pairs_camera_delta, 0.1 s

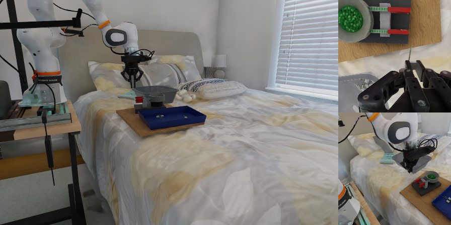R -212 -156 1297, 3 96 26, -97 9 -23, 16. Camera 344, 0 -97 -25

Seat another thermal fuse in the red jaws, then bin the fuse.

position x=+25 y=-7 z=+46 rotation rx=+0.6 ry=-0.6 rz=+0.9 grip=-16
